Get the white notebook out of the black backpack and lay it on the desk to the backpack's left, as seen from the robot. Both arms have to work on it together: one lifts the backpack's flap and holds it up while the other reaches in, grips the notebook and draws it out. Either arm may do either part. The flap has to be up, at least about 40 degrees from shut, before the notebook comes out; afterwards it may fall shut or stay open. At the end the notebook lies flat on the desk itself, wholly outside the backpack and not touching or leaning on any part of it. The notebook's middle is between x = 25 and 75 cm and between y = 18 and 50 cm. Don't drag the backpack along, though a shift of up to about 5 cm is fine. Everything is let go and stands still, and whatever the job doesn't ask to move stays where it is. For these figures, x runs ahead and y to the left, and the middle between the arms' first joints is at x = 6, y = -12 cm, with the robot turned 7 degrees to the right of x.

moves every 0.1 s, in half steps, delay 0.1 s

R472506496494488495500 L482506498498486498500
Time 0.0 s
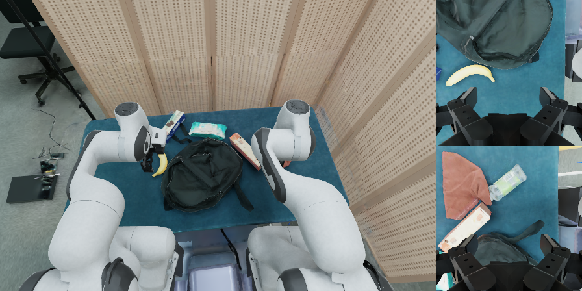C559 R559716371500600503496503400085e557635250 L433719368500600499500499400085e434635251

R445512491491476493500 L466514497494474495500
R401522483481456486500 L440524495491454493500
R370532476474442482500 L422534493489442491500
R351536477470434477494 L414542492485434489500
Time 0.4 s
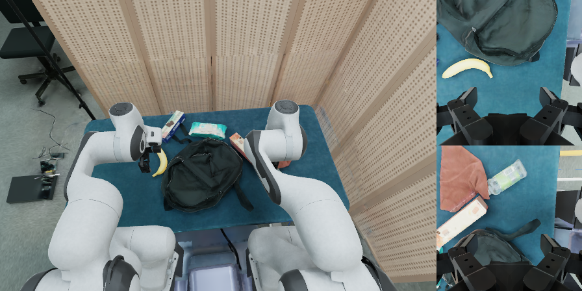C559 R551718370503600500508500400085e558634252 L428720368502600498513497401085e435634252

R345538478468430477494 L414546492485430489500
R347538480466428477494 L416546497485428489500
R349538482464428477500 L420544501485428489500
R351538487464428475500 L419542505485428487500
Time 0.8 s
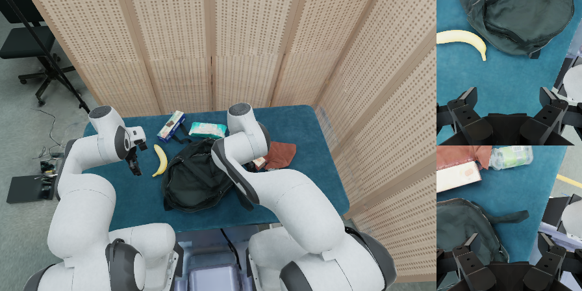C559 R524724364518598490545482412077e557630264 L413726365509599492549489414085e437632259

R352538489464428475500 L417540507485428487500
R350538491464428475495 L415542508487428487500
R348538492464428475495 L413542508487428489500
R348538494464430473495 L413542508485428489500
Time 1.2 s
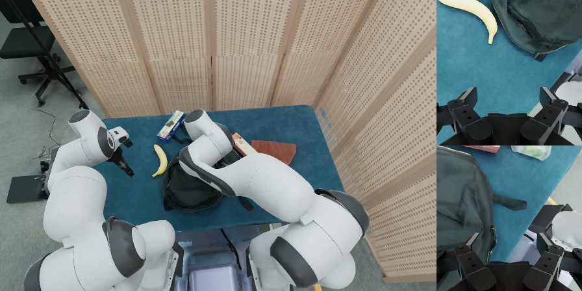C559 R504728360532594485567467433073e552627279 L402731364516598491572482434085e436629266

R344540494464430473500 L413542508485428489500
R344542494464430473500 L413542508485428487500
R344546494464430475500 L411544508485428487500
R350552493464430475500 L413544508485430489500
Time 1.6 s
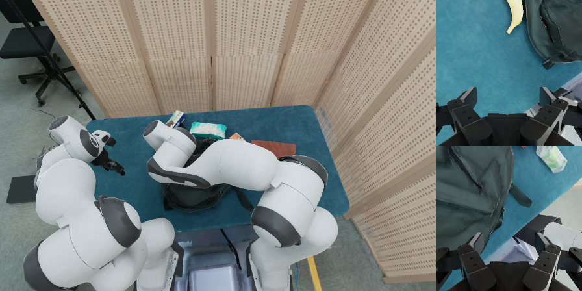C559 R482733356549586487580450466070e540630300 L389736363525597492590474464085e433627275

R358558491464430473500 L415542508487432489500
R371566488466430473495 L431536510489446491500
R379572485466432473495 L445530511491456493500
R391582480466432473500 L467520511492472495500
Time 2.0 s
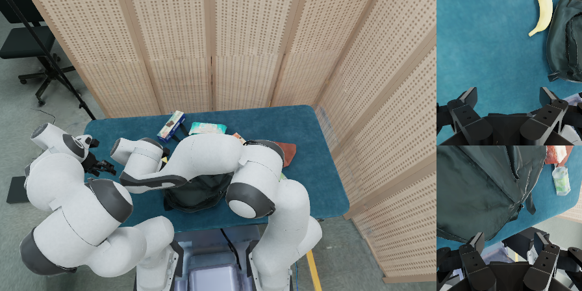C559 R463740353562578495578438505066e524640317 L378740363531595496595469495085e428626284

R402586477466432473500 L483514513496484496500
R420588475468436475500 L493510511498492498500
R434588474472440475500 L495506510498494498500
R452572480478452480500 L497506508
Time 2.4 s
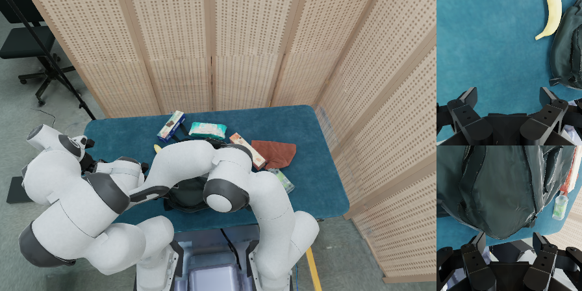C559 R450752347570571507563433539065e509654323 L375742364532595496595468502085e426626288

R465556487481462484500 L497506508
R478530498487476489500 L497506506
R489510507493486493500 L498506504
R495500510496494496500 L498504502
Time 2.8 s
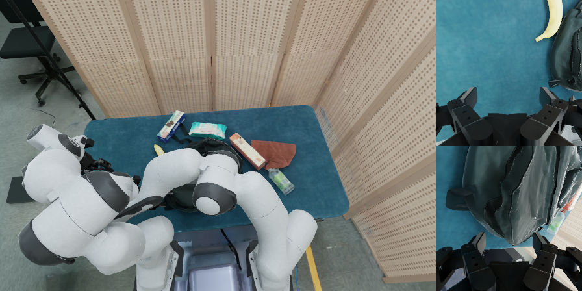C559 R445761344573567515550433555065e501662323 L375742364533594496594467504085e426627288

R497496510
R497496508
R499498506
R500502504
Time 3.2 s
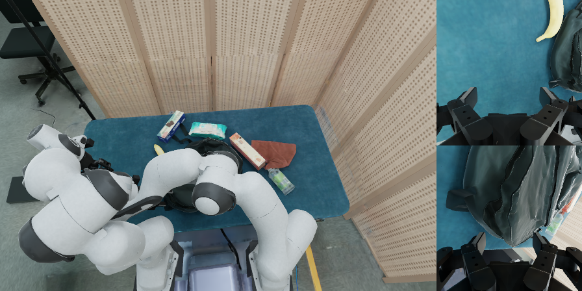C559 R444761345573566515549433556065e501663323 L374743365533594496594467505085e425627289

R500504502
R500504500
hold
hold
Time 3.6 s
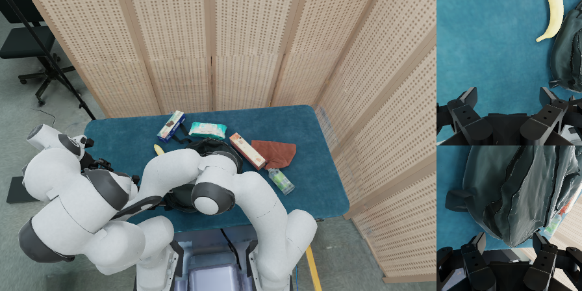C559 R444761345574566516548433557065e500664324 L374743365533594496594467505085e425627289

hold
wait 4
R517514508
R535530513
R554544523
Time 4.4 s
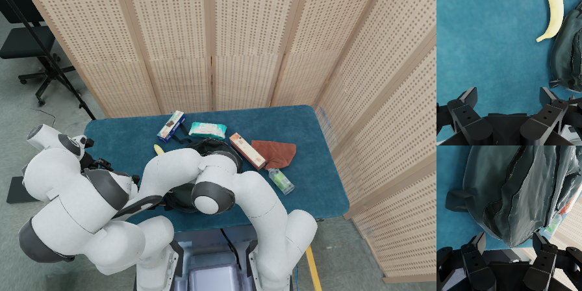C559 R445761345574565515548433557065e500664325 L374743365533594496594467505085e425627289

R566554528
R569544534
R569528536
R557492531504500504500
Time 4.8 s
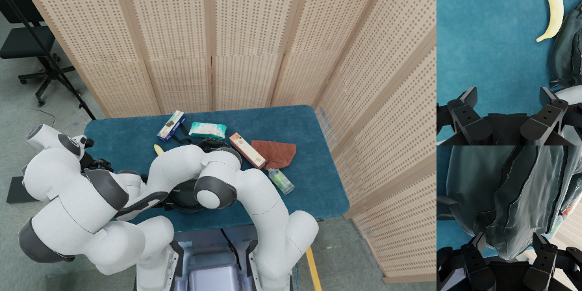C559 R453768350575564514547433557065e503664328 L374743365533594496594467505085e425627289

R548462526503498506500
R530428521503496506481
R521406516503496506481
R522392518501498508460
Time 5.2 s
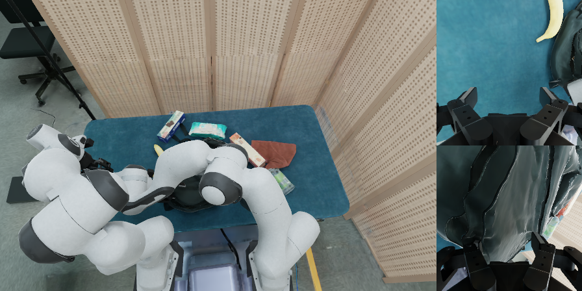C559 R458764355575564514547432557056e508659329 L374743365533594496594467505085e425627289

R530386521497500506460
R544402526482502517460 L533506495500500500495
R551420531470502525467 L561510491500500500495
R557442535459502534476 L605514489500500500490
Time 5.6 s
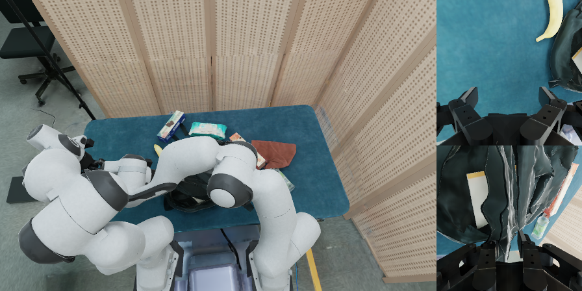C559 R460747360571569512550438561015e516650325 L376743364534594496594466504080e427627287

R559458537452502542485 L635518490502500502493
R559470537452502544491 L656518488502500502489
R561476538452502546491 L662520484504500502493
R561484538454502544491 L660518482504498504489
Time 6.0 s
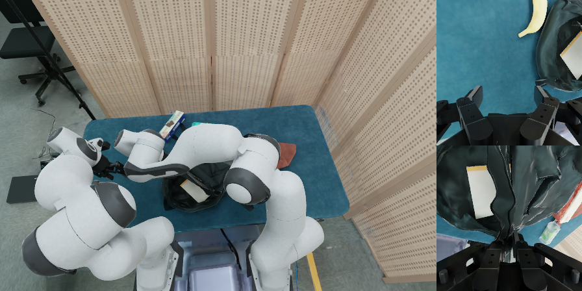C559 R466741368556583491560467573009e528643325 L397746362535594494594465504066e432627280

R559488537454502544491 L656520482504498504493
R553496533458504542491 L654518482504498504489
R546500528460504539491 L654518482504498504493
R534504519471504532491 L652520481504498504488
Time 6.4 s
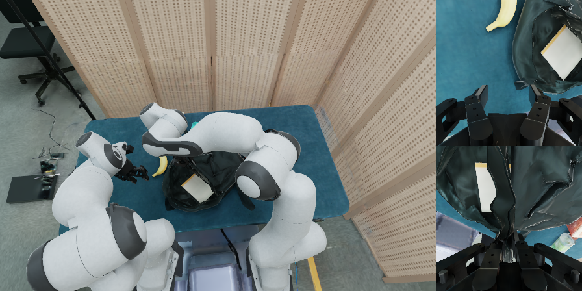C559 R474739376539587471564498577009e537640326 L420750360535594494594465504052e437628269

R523504510478504524491 L652520483504498504493
R508504501488504517491 L648526481504498504490
R499504494493504511491 L646530481504498504494
R493504491497504508491 L635546478504498504493
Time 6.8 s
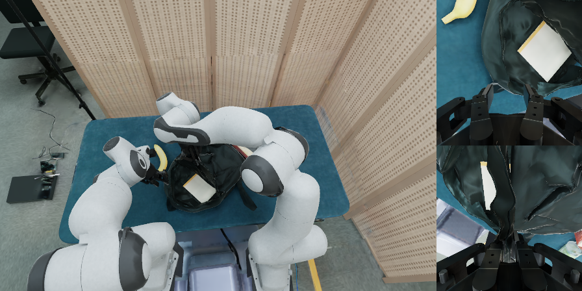C559 R478739378532587463563509577009e540640328 L440753357534594495594466504041e439630262

R491504491497504508491 L625562477
R493504491499504508491 L605578475
R493504491499504506491 L591592474
R493504491499504506491 L566588478
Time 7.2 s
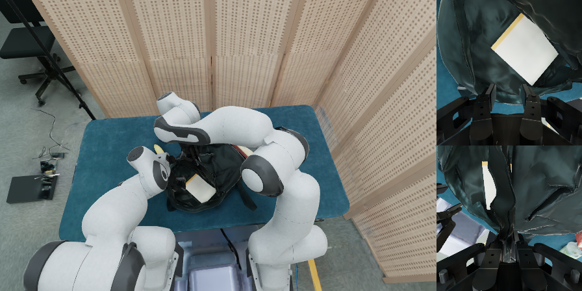C559 R478739378531587462563511577009e540640328 L458760354534594498594466504036e437630262

R495504493500504504491 L550584478494502501500
R495504493 L526566480494504503500
R495504493 L513544487496506502500
R497504494 L507526495498506502500
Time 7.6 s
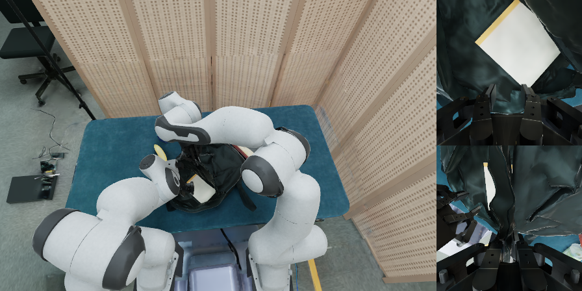C559 R478739378529587461564512576009e540639327 L465770351534594498594466506036e436627273

R496504496 L508514499
R498504496 L510508501
R500504498 L512508501
R500504498 L510506501
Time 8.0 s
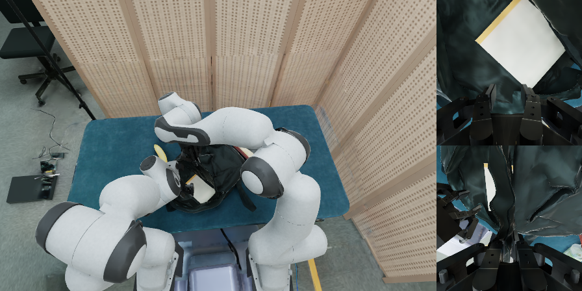C559 R477739377529588462564512576009e540639327 L465771351533594497594467505036e437627276

R500504500 L508504503
R500504500 L508502505
R500504500 L505500507
L503498506
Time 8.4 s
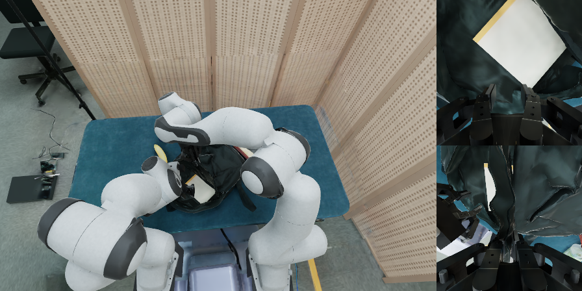C559 R477739377529588462564512576009e540639327 L466772350533594496594467504036e437627278

L502498504
hold
hold
hold
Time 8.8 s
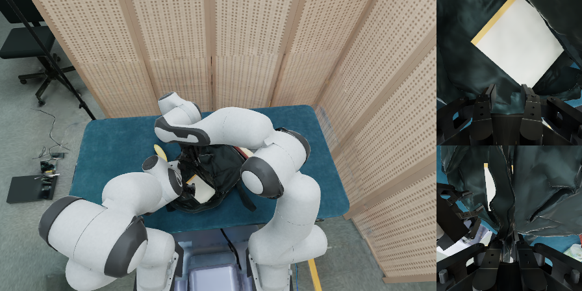C559 R477739377529588462564512576009e540639327 L466772351533594496594467503036e437627279

hold
L506516497498500496491
L514532495499500490491
L521548494497502488489
L521560494497502488495
L514558501497502492500
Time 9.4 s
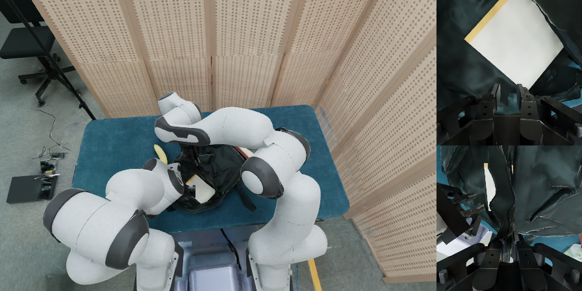C559 R477739377529588462564512576009e540639327 L469776350538593497593462503023e438627284

L509556507
L505544510
L505534512
L507522515
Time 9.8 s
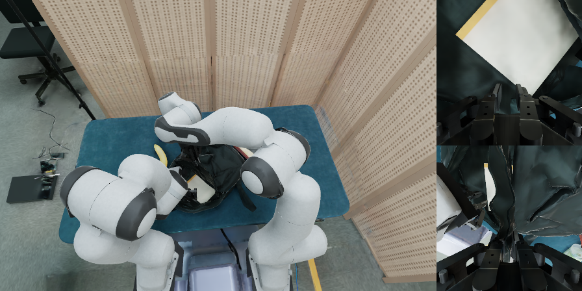C559 R477739377529588462564512576009e540639327 L470783349540591496592460503021e440627298

L509512517
L510506521501492492500
L514500525501486484500
L514498525504480476500
